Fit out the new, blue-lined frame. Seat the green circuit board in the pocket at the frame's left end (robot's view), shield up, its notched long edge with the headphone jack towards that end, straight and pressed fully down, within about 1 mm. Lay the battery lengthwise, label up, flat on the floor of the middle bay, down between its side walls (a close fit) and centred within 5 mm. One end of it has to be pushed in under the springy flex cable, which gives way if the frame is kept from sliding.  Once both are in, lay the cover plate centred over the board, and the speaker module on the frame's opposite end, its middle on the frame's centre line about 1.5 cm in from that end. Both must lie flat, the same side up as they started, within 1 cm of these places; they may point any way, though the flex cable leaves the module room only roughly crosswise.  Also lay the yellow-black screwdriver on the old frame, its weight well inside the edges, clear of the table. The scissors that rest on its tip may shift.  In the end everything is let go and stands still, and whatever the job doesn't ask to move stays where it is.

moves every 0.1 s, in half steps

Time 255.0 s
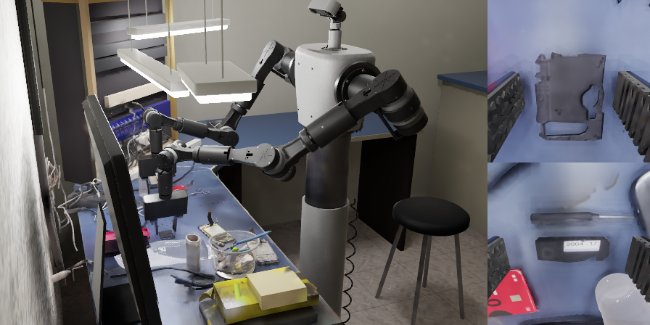C520 R413707741500600500406500466074e480665787 L430714667493597522594498535056e516631623

L501512503494502498500e493488525
L499500504
hold
hold
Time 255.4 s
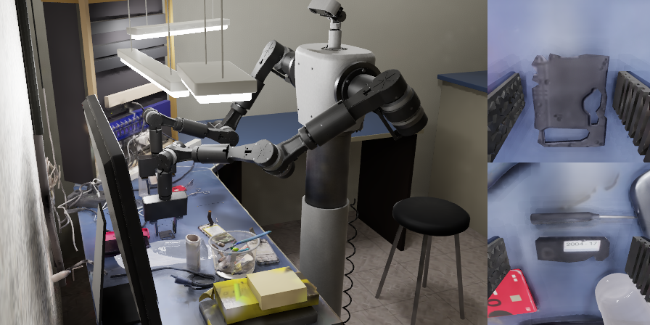C520 R413707741500600500406500466074e480665787 L430714668494598521594499534056e515629626

hold
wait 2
L500504500
L500506500
L501504503
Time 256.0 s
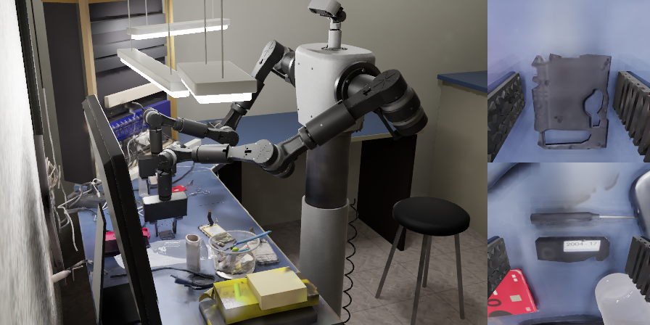C520 R413707741500600500406500466074e480665787 L430715668494598521594499534056e515629626

L501504503
L499504502
L500502500500498500487
L500502500500500500487e504508508
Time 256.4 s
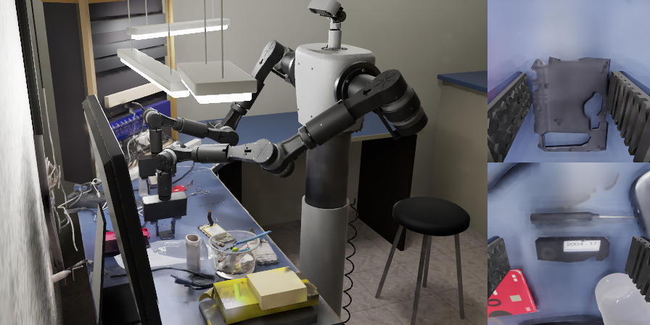C520 R413707741500600500406500466074e480665787 L429715668493598521594499534048e515629627

L502502501500500500495e503508510
L502502505
hold
hold
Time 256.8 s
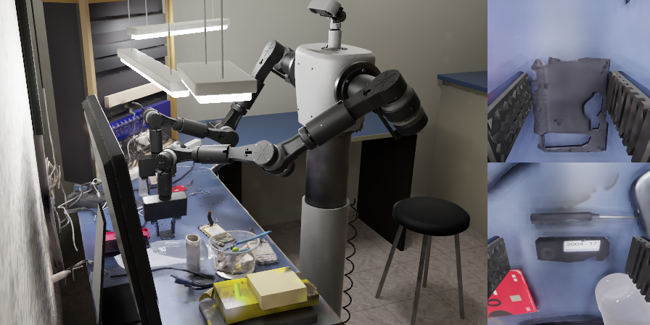C520 R413707741500600500406500466074e480665787 L429715668493598521594499534047e515630628

L501500498500500500506
hold
hold
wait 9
L500488500
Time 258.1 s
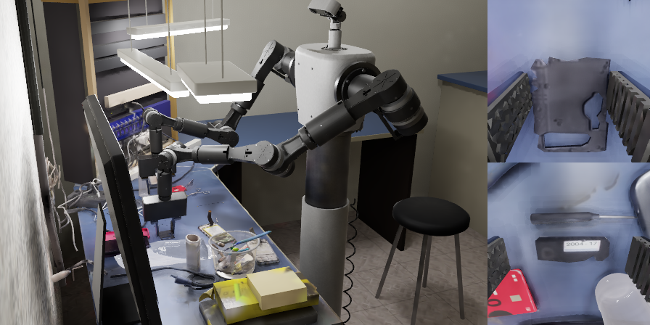C520 R413707741500600500406500466074e480665787 L429715668493598521594500534047e515630627

L500476500
L520460482500514500500
L539448463499530497500
L546450451499534497500
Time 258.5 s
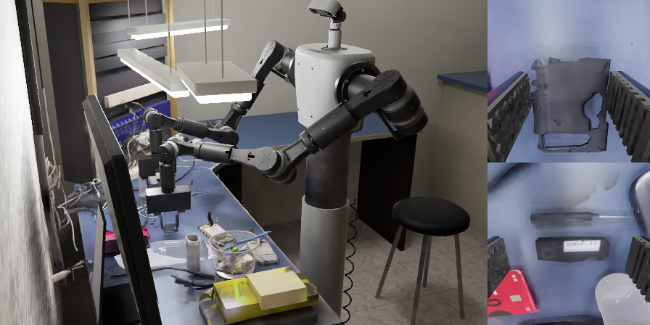C520 R413707741500600500406500466074e480665787 L435706664498598521598498520047e517632618

L546450451499532497500
L524472470498516499500
L502492488e506508496
Le502508505
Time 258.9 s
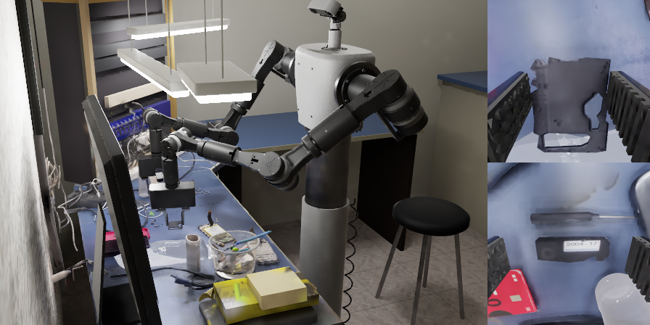C520 R413707741500600500406500466074e480665787 L440701658501598520599497510047e519634611

hold
hold
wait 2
L506502502500506500500e503506499
L522508504500518500500e510518497
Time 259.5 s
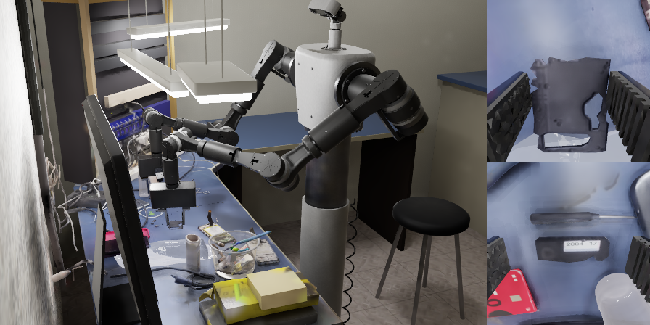C520 R413707741500600500406500466074e480665787 L441701659502598520600497505047e520635612

L542516507500532500500e518534496
L561520508500546500500e527548495
L576524507500554500500e534558495
L585524506501560498500e540564496
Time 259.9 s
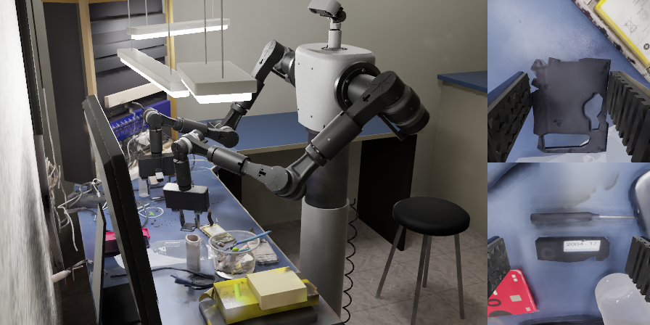C520 R413707741500600500406500466074e480665787 L455704660508598518594498467047e526645611

L591522502501564498500e546566498
L591518497502562501500e550566497
L588516494504558500500e553562496
L582514492504552500500e550554497
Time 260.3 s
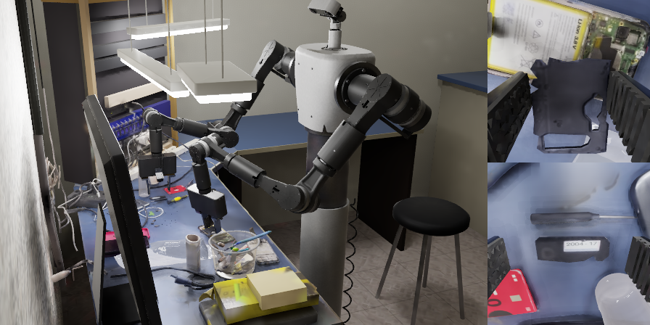C520 R413707741500600500406500466074e480665787 L474707659515598513569499427047e535658610

L569510491504542500500e543546499
L552506491503532499500e534534500
L530504494502518501500e519520501
L511502500e509508499
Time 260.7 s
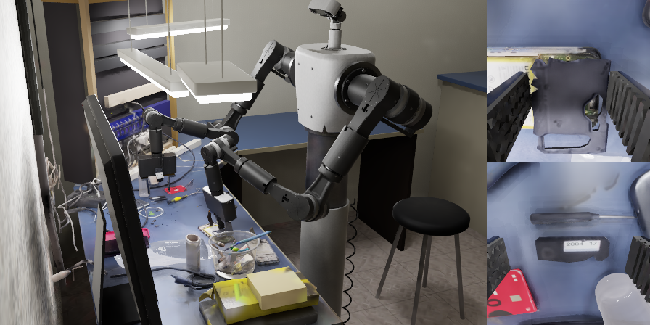C520 R413707741500600500406500466074e480665787 L483708657517598511553500415047e541664610

hold
hold
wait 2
L500510500e502502501
L502526501e506506500
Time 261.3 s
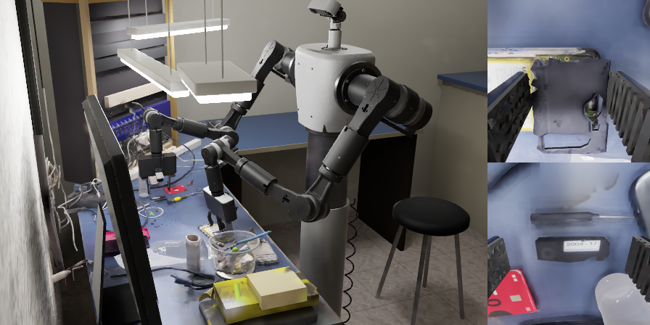C520 R413707741500600500406500466074e480665787 L483709657517598511553500415047e542664610

L504530500e508508501
L504516500e504504501
L502504501
hold
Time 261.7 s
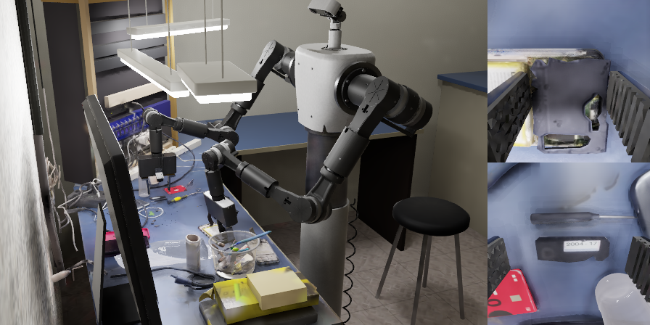C520 R413707741500600500406500466074e480665787 L483712657517598511553500415047e543665610

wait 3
L500502500
L500502500500500500514
L500500500501500498507
L500486500
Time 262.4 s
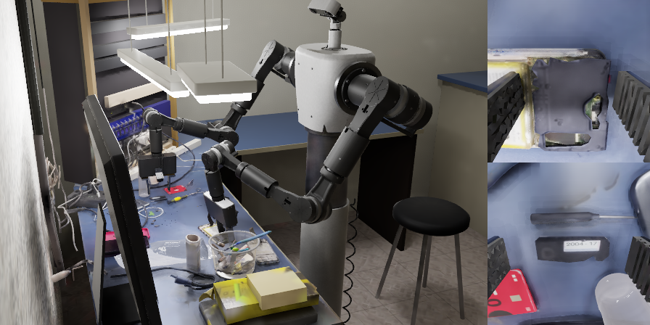C520 R413707741500600500406500466074e480665787 L484713657518598511552500415055e543665610

L500474500
L492464493497486501500
L484456486495472502500
L488472491499484502500
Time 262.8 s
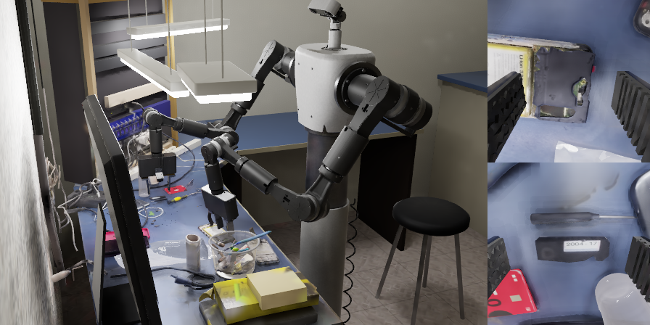C520 R413707741500600500406500466074e480665787 L482706655517598511562498422054e542664610

L494492498
hold
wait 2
L497498497498496499500e497496497
L486494486498484499500e494490487
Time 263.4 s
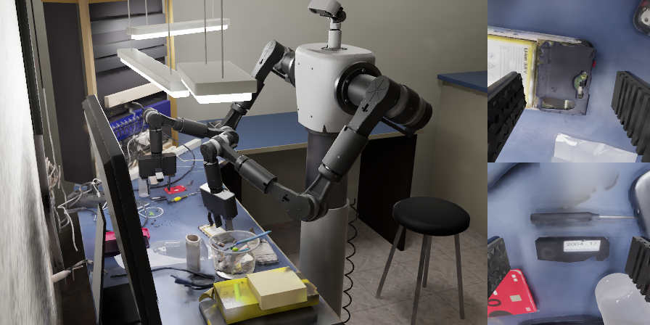C520 R413707741500600500406500466074e480665787 L481705655516598512565498424054e541663609

L472490471497472501500e491482473
L459484455497460503500e487472461
L450476443497452503500e484464451
L447470436495446502500e481458446
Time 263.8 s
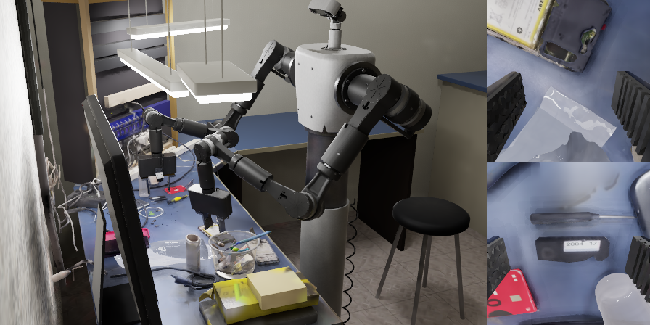C520 R413707741500600500406500466074e480665787 L473701646511598514586498449054e538658601

L445466431497444503500e481454446
L445462431499446502500e485454448
L448460434499448502500e488454453
L455462443500456504500e492460459
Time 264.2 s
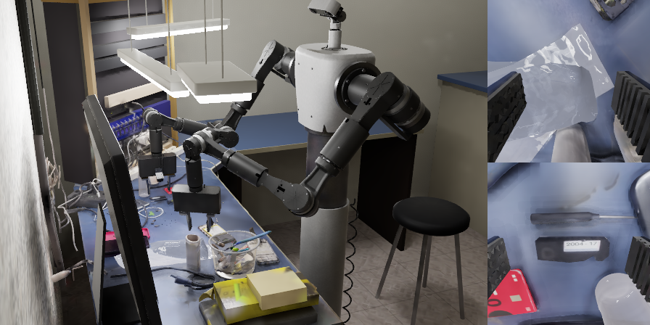C520 R413707741500600500406500466074e480665787 L461693634503598517599499487054e535649591

L467468456501468503500e495470466
L481480472500480500500e497480480
L492492486500492500500e499492491
hold
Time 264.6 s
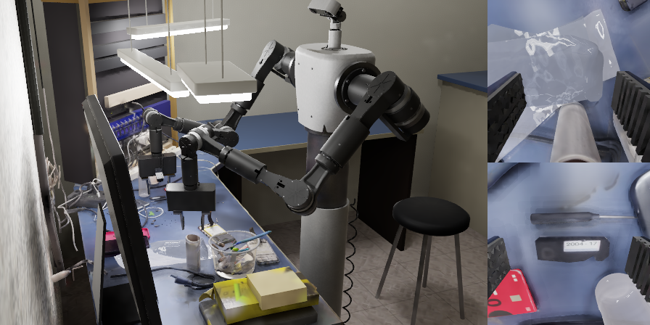C520 R413707741500600500406500466074e479664787 L458690629500598518600500500054e534645588

hold
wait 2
R497510503508500501500e497496497
R487526512521498506500e495490492
R484524513523498508500e495490492
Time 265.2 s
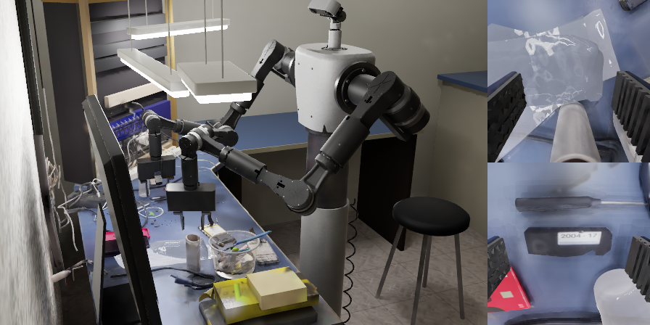C520 R411711744497599510406500466074e479664786 L458690629500598518600500500054e534645587

R494510504511500504500e497496497
hold
hold
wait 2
R503508499e504504501
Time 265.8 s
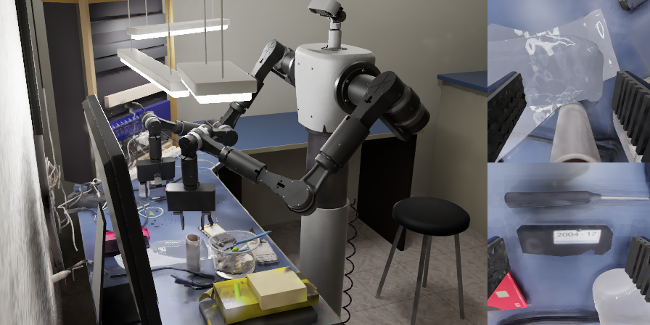C520 R410712744496599513406500466074e479663786 L458690629500598518600500500054e535645587

R506522500e509510503
R508524501e511510504
R506514500e508506503
R503504499
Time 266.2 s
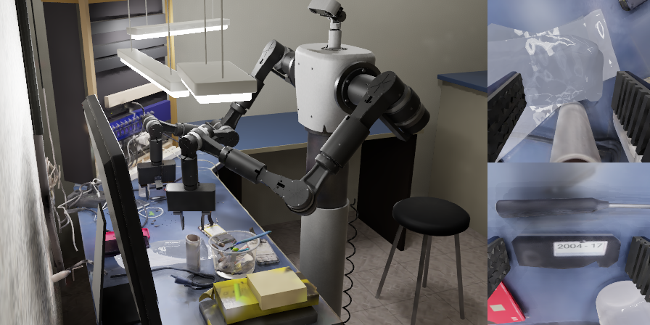C520 R411714744495599513406500466074e480664786 L458690629500598518600500500054e534645587

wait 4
R500502500
R500504500
R500504500
R500504500
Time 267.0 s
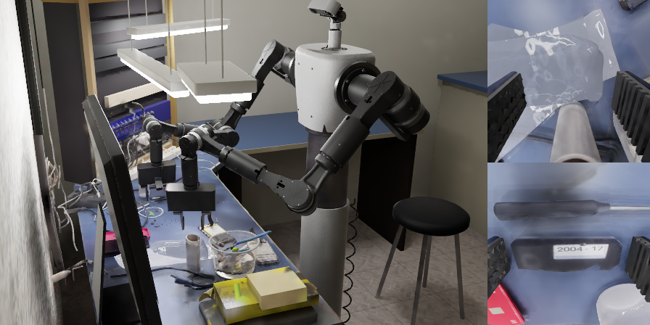C520 R411715743495599513406500466074e480664786 L458690629500598518600500500054e534645587

hold
R500500500
hold
R500498500
R502498501
hold
R500500500500500500482
R500500500500500500482
R500500500500500500493
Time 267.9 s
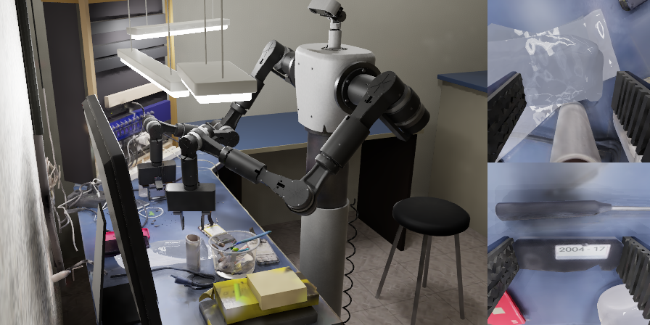C520 R411715743495599513406500466063e480664786 L458690629500598518600500500054e534645587

R500500500500500500494
R500500500500500500494
R500498500500500500504
R501488498
R501476496
R517462476493492502500
R534450455483484505500
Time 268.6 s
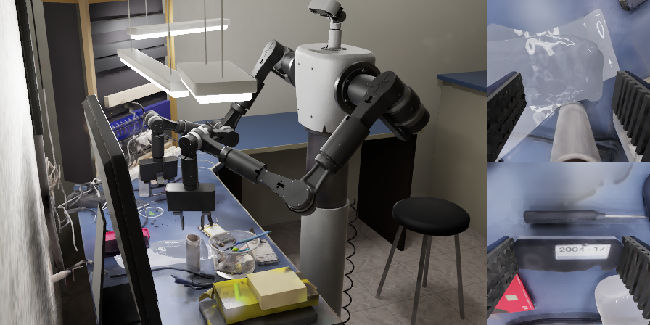C520 R414709740494599509407498462063e480664786 L458690629500598518600500500054e534645587

R522470470490490503500
R507496494
hold
hold
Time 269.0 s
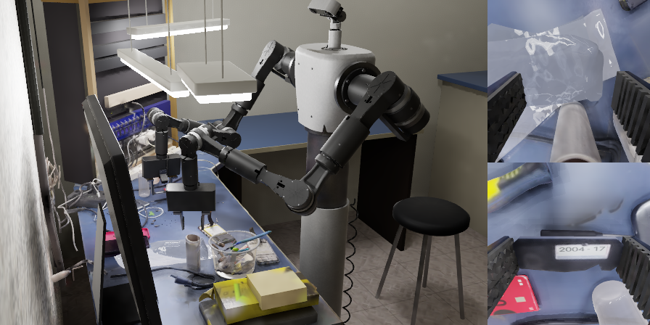C520 R416707738493600506408496460063e481665785 L458690629500598518600500500054e534645587

hold
R506498485497498501500e499498497
R519492443493494502500e495490490
R539488395491490501500e489478477
R560484360490484498500e483466466
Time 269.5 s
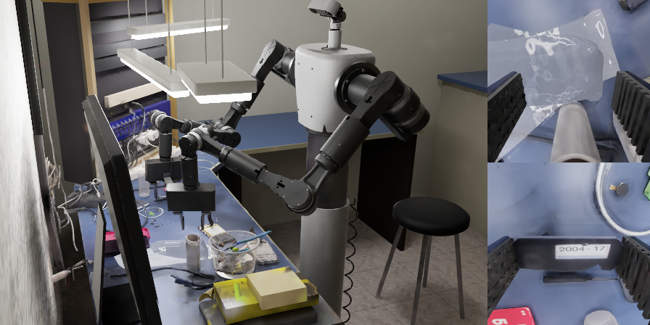C520 R423706722494600500411494455063e480662783 L458690629500598518600500500054e534645587

R585482344490482498500e480458461
R605486349491484497500e478452460
R615494368495484496500e478448460
R615504395501490496500e479444458
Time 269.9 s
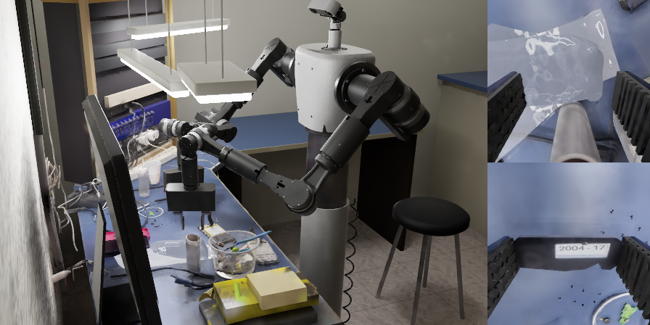C520 R446704691498600494415495447063e476653775 L458690629500598518600500500054e534645587

R604512425505494498500e480444463
R586516453507498498500e482448468
R563518474509502499500e484454473
R538514489508502501500e489464479
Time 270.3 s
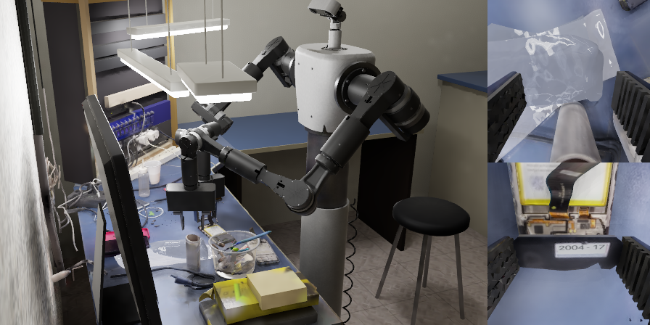C520 R463708682501600498415499447063e473644769 L458690629500598518600500500054e534645587

R518508496e494478487
R504502500e498492495
hold
hold
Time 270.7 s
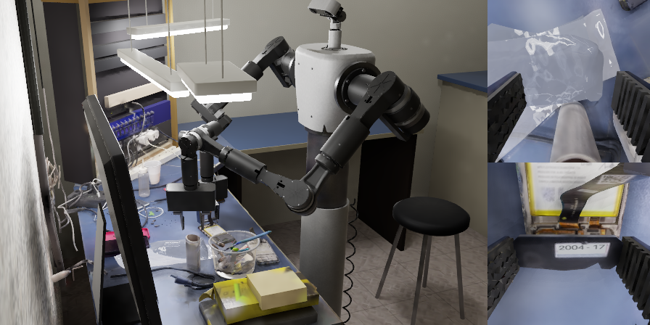C520 R465709682500600500415500447063e472641768 L458690629500598518600500500054e534645587

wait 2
R497508501e503502499
R495524502500502500500e504506500
R496528505e506508502
R499516504e504504500
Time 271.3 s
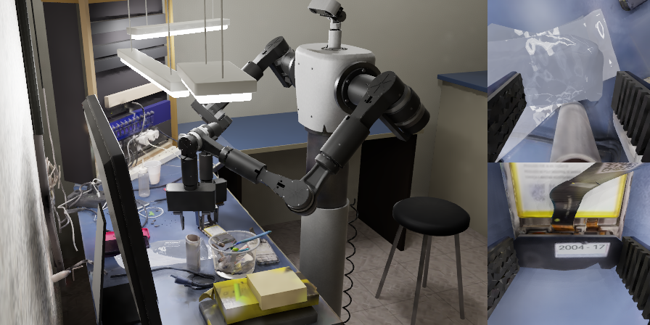C520 R464712681500600499414499448063e472642768 L458690629500598518600500500054e534645587

R499504502
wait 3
R500502500
R500506500
R500504500500500500514
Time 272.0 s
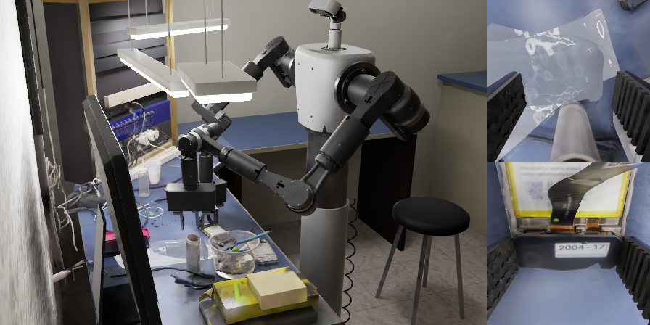C520 R464713682500600499414499448067e473642768 L458690629500598518600500500054e534645587

R502500501500500500507
R500486500
R500474500
R487456529494512493460
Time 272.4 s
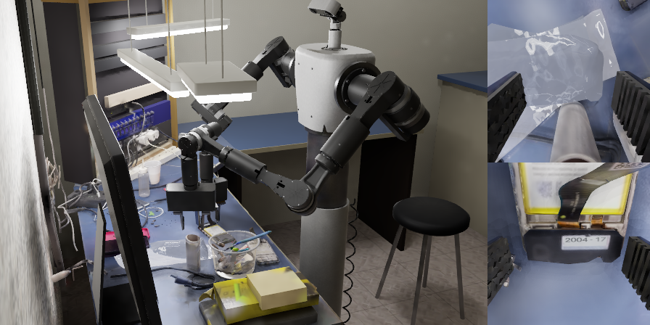C520 R465711682500600500415500448070e472642768 L458690629500598518600500500054e534645587

R474444559487524489460
R473470543491516495477
R486496516498504499495
hold
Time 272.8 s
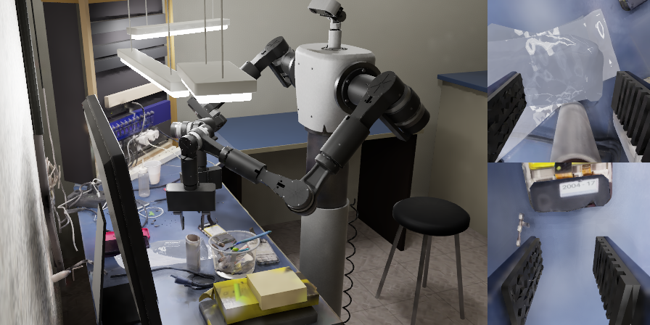C520 R461704690504600494409501458032e467644779 L458690629500598518600500500054e534645587

hold
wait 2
R502500501498502499500e503506503
R502494501496508499500e511518506
R499488502494516498500e521534508
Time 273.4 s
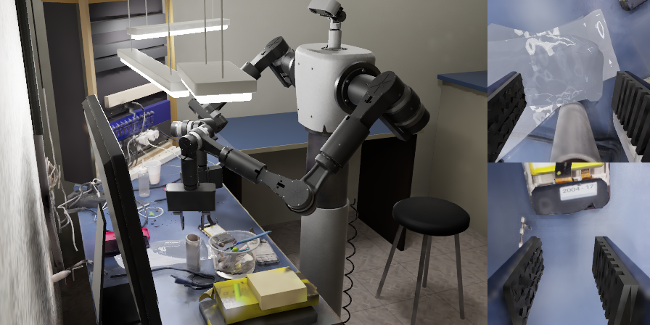C520 R461702689505600492408501461031e469647780 L458690629500598518600500500054e534645587

R492486505491526497500e531550514
R483486517489536496500e540562519
R469488538491544497500e549568524
R454494560492552497500e555570529
